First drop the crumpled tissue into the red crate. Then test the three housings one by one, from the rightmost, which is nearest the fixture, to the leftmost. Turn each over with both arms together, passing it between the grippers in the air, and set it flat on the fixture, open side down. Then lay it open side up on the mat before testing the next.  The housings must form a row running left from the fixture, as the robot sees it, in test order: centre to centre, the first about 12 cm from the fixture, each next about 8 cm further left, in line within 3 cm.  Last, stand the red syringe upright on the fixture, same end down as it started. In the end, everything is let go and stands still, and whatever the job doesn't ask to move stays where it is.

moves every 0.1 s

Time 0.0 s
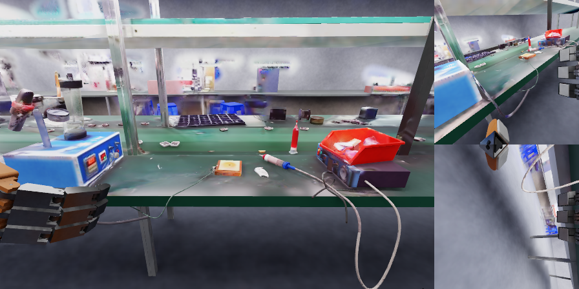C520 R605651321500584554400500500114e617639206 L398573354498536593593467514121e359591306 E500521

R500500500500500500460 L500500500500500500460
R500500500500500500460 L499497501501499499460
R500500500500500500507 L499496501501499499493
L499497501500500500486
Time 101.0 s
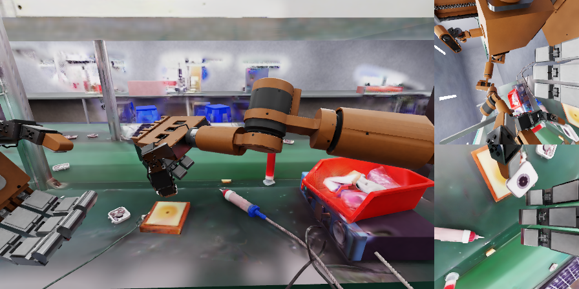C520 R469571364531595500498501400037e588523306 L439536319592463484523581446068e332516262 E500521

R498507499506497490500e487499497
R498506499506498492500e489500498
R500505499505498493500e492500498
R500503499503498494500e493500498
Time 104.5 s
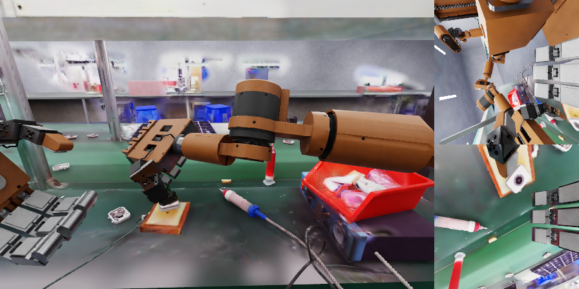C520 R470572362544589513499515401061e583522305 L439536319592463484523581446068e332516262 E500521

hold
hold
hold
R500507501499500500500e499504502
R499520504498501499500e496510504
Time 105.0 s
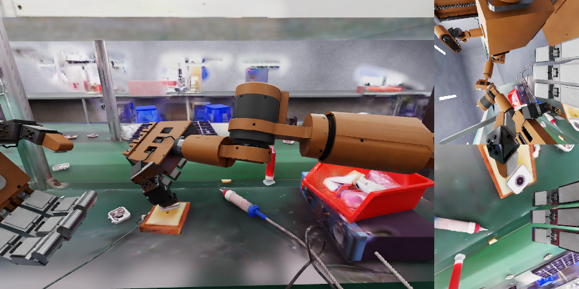C520 R470575362545589512499514401061e583523305 L439536319592463484523581446068e332516262 E500521

R500523504498502499500e494511505
R500512502e497506502
R500503501
hold
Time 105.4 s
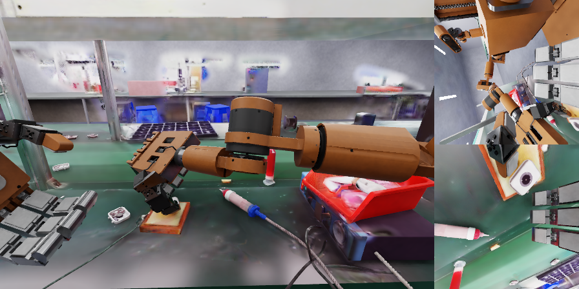C520 R471580363546589509497511401061e582526306 L439536319592463484523581446068e332516262 E500521

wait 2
R498500501
R495498502
R497501501
R499505499
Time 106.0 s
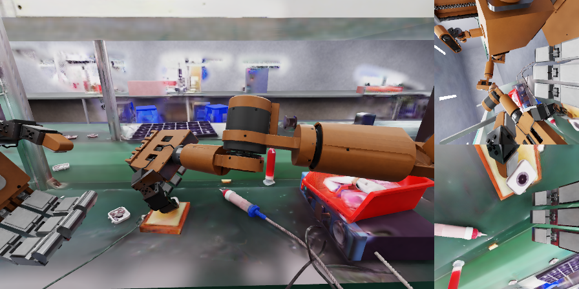C520 R470579364545589509497512401061e581526306 L439536319592463484523581446068e332516262 E500521

R500505500e501510505
R500504500e502511506
R500503500500500500477
R500502501500500500477
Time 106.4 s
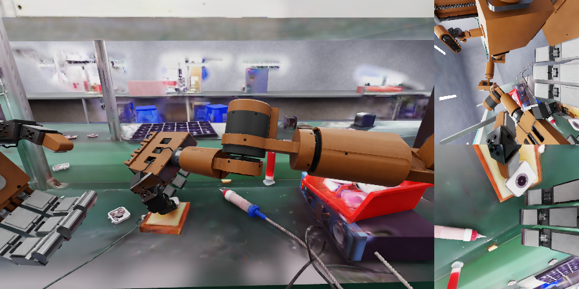C520 R469581363546588510498512401037e581528308 L439536319592463484523581446068e332516262 E500521

hold
hold
hold
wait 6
R500495500
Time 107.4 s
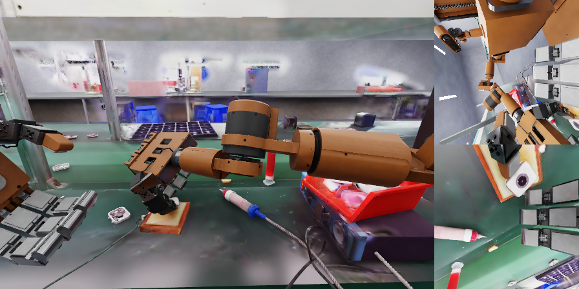C520 R469581363546588509498512401037e581528307 L439536319592463484523581446068e332516262 E500521

R500490500
R500489499
R500488499
R500488500
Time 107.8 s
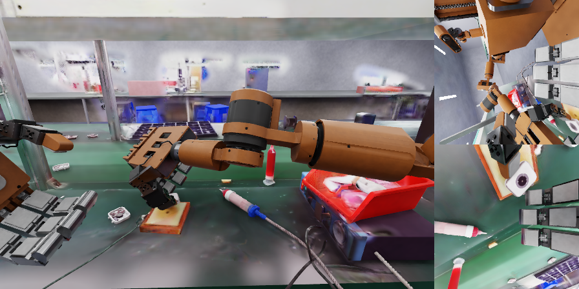C520 R469577363546588509498512401037e581527307 L439536319592463484523581446068e332516262 E500521

R500489500e500502501
R500494500e501504502
R500498500
hold
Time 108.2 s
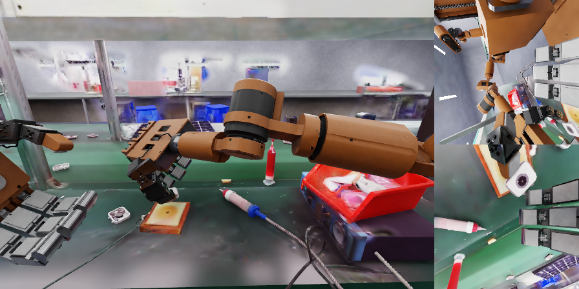C520 R469573363545589510498512401037e581527307 L439536319592463484523581446068e332516262 E500521

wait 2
Re500500500
R500499500499501502500e502500500
R499497501498502505500e505500501
R500496502497502507500e508500502
R500494501495502509500e512500502
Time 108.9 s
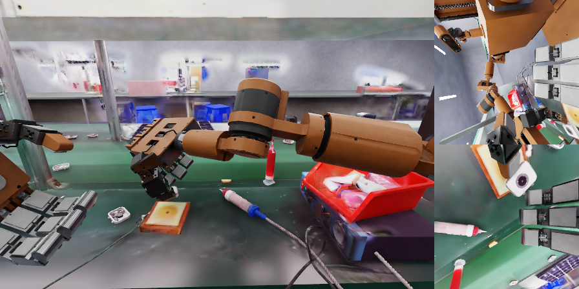C520 R469572364538592505494508400037e584526307 L439536319592463484523581446068e332516262 E500521

R501492502495502511500e513500502
R501491502494503513500e516500502
R501489501493503514500e516500502
R501487501493502515500e518500502
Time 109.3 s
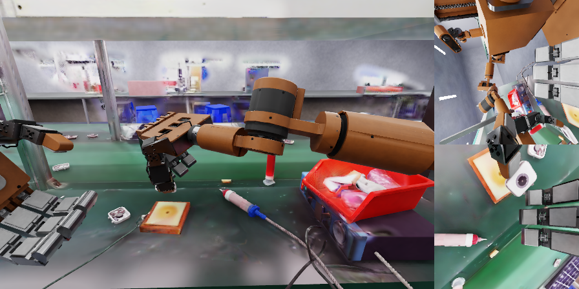C520 R469567364519598494490496401037e590526308 L439536319592463484523581446068e332516262 E500521

R501485501493501515500e519500502
R502483500492501516500e519500501
R502481498491501517500e520501501
R503480498491501517500e520501501
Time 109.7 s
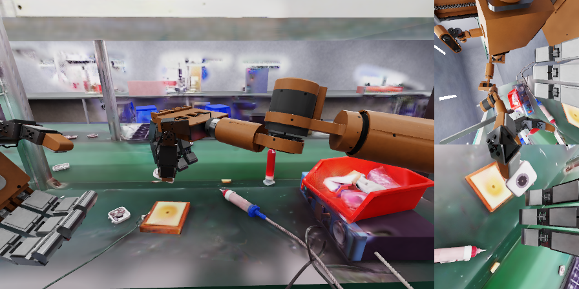C520 R469560363494598481492480402037e598526308 L439536319592463484523581446068e332516262 E500521

R505480497491500516500e520501500
R506479496492499516500e521501499
R506478495492499515500e520501499
R507479495492498514500e518502499
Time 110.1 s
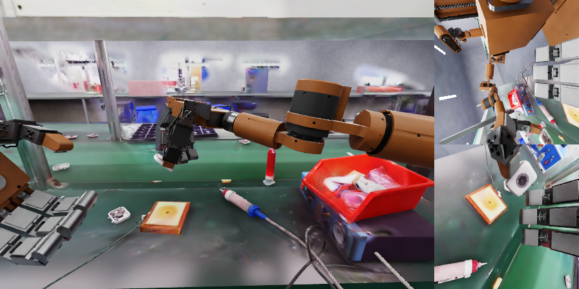C520 R471550361472590468499466406037e606526308 L439536319592463484523581446068e332516262 E500521

R508480494492498514500e518502498
R508481494493498513500e517501498
R508482494493498512500e515502498
R507484494494497509500e513502498
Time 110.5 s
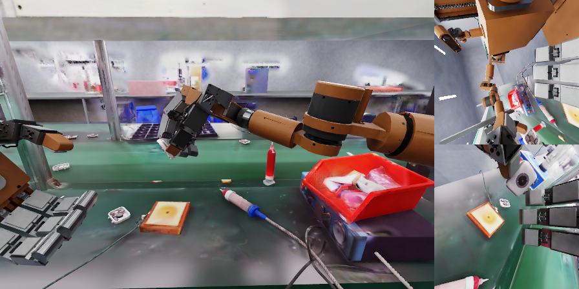C520 R474542358457580457510457410037e613527307 L439536319592463484523581446068e332516262 E500521

R507486495494498508500e511502498
R506489495495498507500e509501498
R505493497497499505500e507501499
R503496498499499503500e504501499
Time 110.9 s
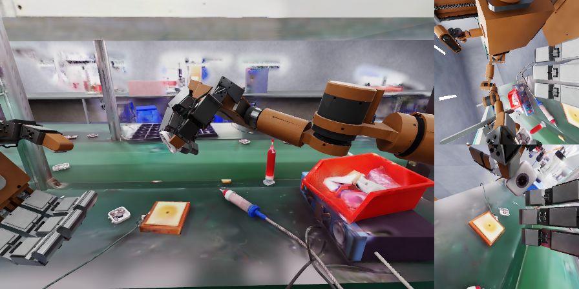C520 R476538356451573451516453413037e617527307 L439536319592463484523581446068e332516262 E500521

R501498499e501500500
hold
hold
hold
hold
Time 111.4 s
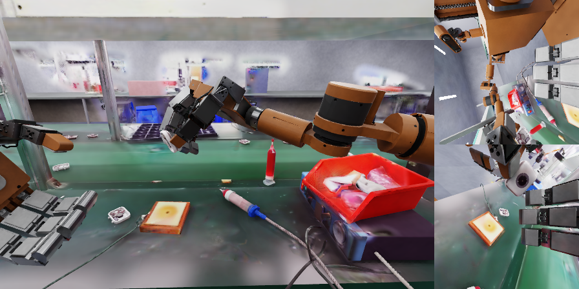C520 R476538356451572451517453413037e617527307 L439536319592463484523581446068e332515263 E500521

L506500507501498500500e505495501
L520499526503493499500e516482506
L536500546505488498500e530471511
L546503554507487498500e541465516
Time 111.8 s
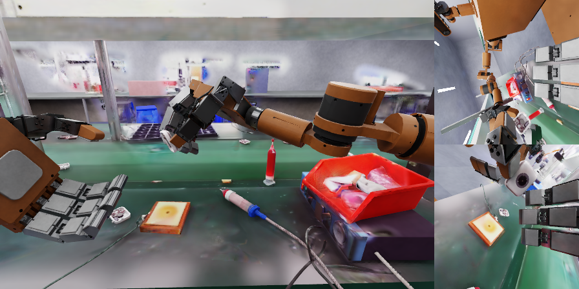C520 R476538356451572451517453413037e617527307 L450535332592462494531583454068e340507265 E500521

L550505551507489497500e545468518
L545508540506492497500e542475517
L529507523504495498500e527486511
L512504508e511495504
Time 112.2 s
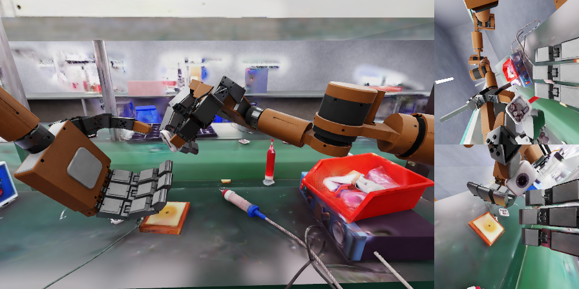C520 R476538356451572451517453413037e617527307 L464537346591459501539585464068e354498271 E500521

L502502502
hold
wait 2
L506499504e506499504
L517496510e517495510
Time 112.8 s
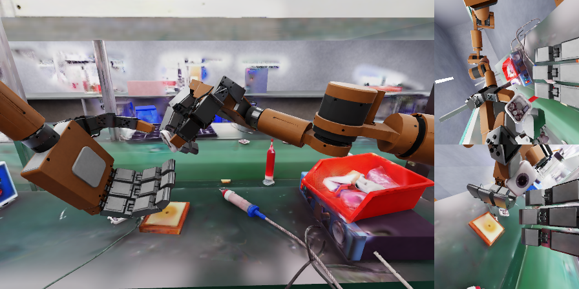C520 R476538356451572451517453413037e617527307 L467537348591459501539585465068e356497272 E500521

L519497511e519495511
L510500506e509498506
L502501501
hold
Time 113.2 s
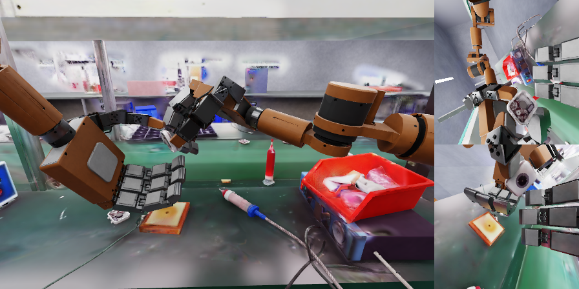C520 R476538356451572451517453413037e617527307 L471536351591458501539585465068e360496275 E500521

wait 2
L499501499e499501500
L498501498e498501499
L498501498e498501499
Le499501500
hold
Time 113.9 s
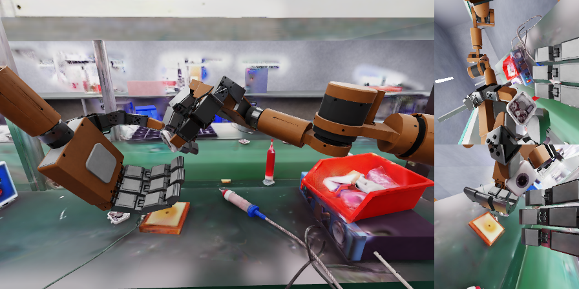C520 R476538356451572451517453413037e617527307 L470536350591458501539585464068e360496275 E500521

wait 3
L500501500500500500477
L500500500500500500477
hold
hold
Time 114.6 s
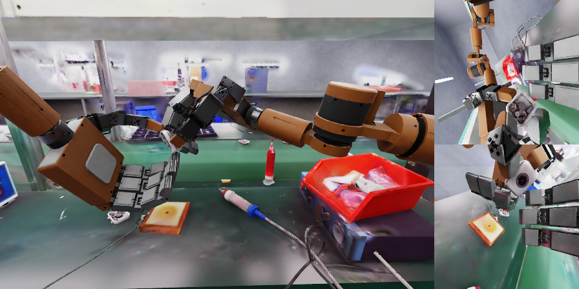C520 R476538356451572451517453413037e617527307 L470537350591458501539585464044e360496275 E500521

hold
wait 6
R500500500500500500533
R500500500500500500533
R500501500500500500508
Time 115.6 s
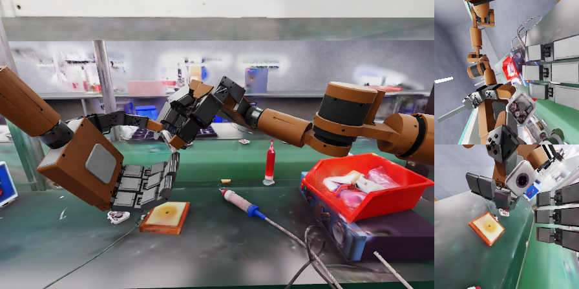C520 R476538356451572451517453413069e617527307 L470537350591459501539585464045e360496275 E500521

hold
hold
hold
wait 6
R510496503501501499500e507495495
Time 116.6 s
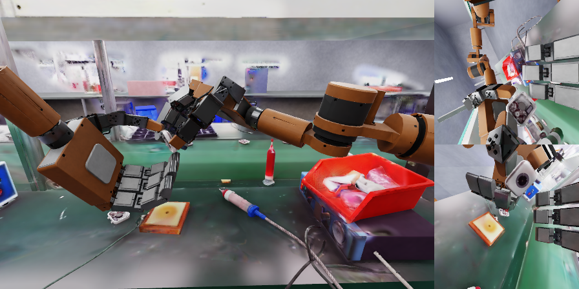C520 R477538356452573451517453413069e619527305 L470537350591459501539585464045e360496274 E500521

R536485509506503498500e528487484
R566474512512505496500e550481470
R584467510514507495500e562481457
R586467502513507497500e562487451
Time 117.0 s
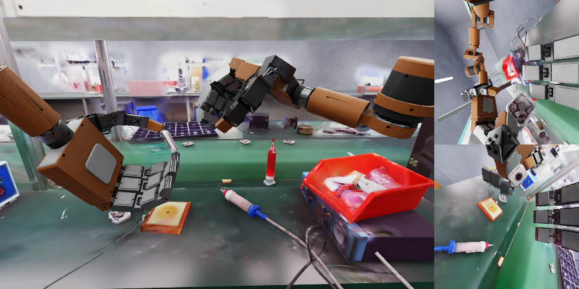C520 R505527359453582468507467406069e637520293 L470537350591459501539585464045e360496275 E500521

R574471497511506499500e552494453
R547483496507504499500e532499469
R519494498e513501487
R503498499
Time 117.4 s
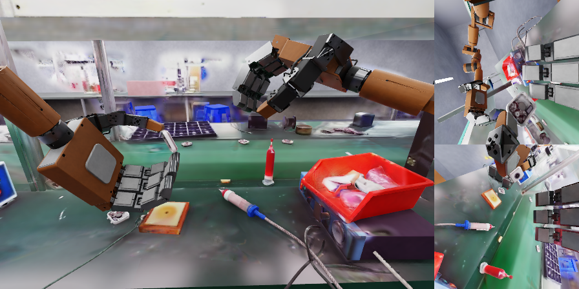C520 R522520358452585478502476403069e650519281 L470537350591459501539585464045e360496275 E500521

hold
hold
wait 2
L502504498502502503500e502499500
L504512493508508513500e510494497
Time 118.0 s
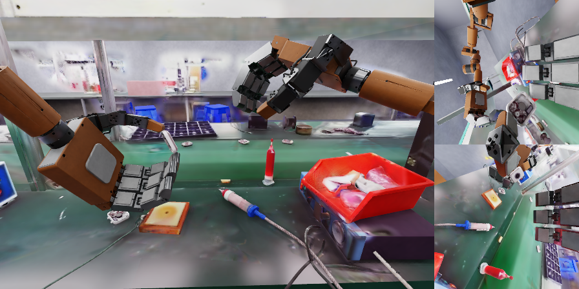C520 R522520358452585477503476403069e650519281 L470537350591460500538586465045e360496275 E500521

L503521488515515524500e519487493
L499529487519519533500e526483489
L492532489520520538500e530482488
L485530494520519540500e531483487
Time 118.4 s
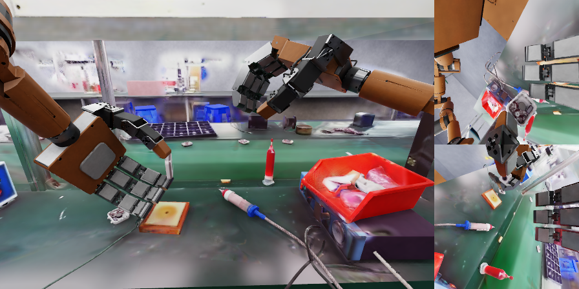C520 R522520358452585477503476403069e650519281 L470548344595508469487598486045e370489271 E500521

L481524499517516537500e530485487
L481516502513512530500e524489489
L486508502508507519500e515494493
L495502502503502507500e506498497
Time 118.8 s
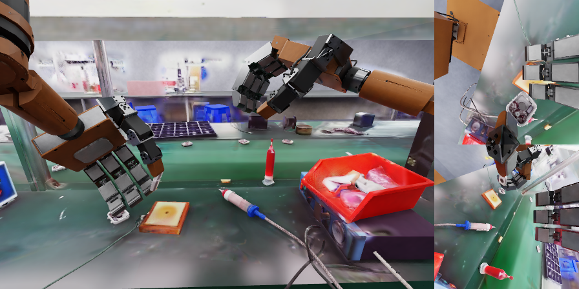C520 R522520358452585477503476403069e650519281 L462555344573554458445583511045e380485266 E500521

hold
hold
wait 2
L495504501501501504500e501500500
L481511505503503514500e507498499
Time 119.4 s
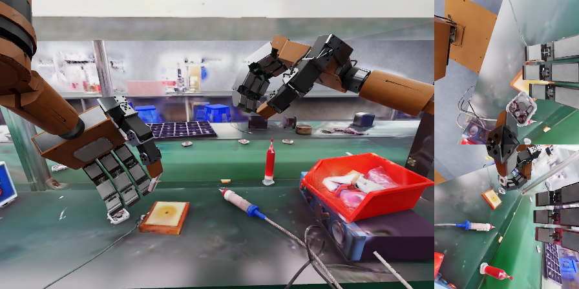C520 R522520358452585477503476403069e650519281 L460556345569559458440579513045e382484266 E500521

L464516510504504525500e515497497
L449516514505505535500e522496497
L438509516506505541500e526496496
L434498516505504544500e527496496
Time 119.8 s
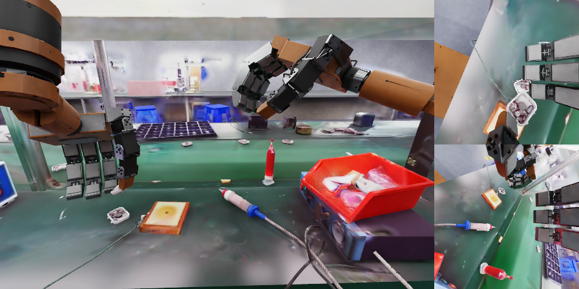C520 R522520358452585477503476403069e650519281 L437561350523588459410535524045e390482265 E500521

L436487515504502543500e527498496
L445479512504500537500e524499496
L460478508503500529500e519499497
L477485504502500518500e512500498
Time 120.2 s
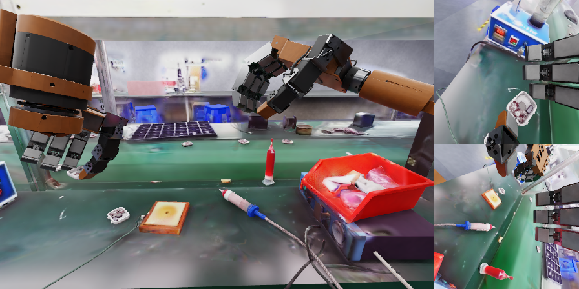C520 R522520358452585477503476403069e650519281 L416554354477590463404486526045e399481263 E500521

L492494501501499506500e504500500
hold
hold
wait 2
L500508501e502502503
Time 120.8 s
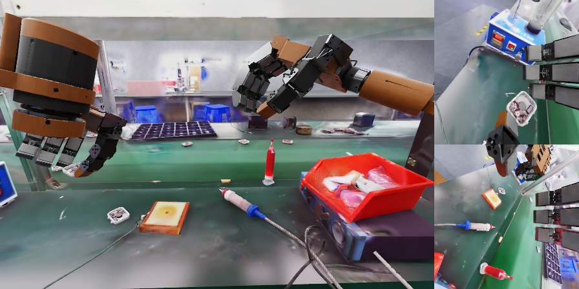C520 R522520358452585477503476403069e650519281 L415553355475590464405483525045e401482264 E500521

L501526502e508504511
L501545502501500500500e515508519
L500556501501501499500e519511523
L498557499e520513524
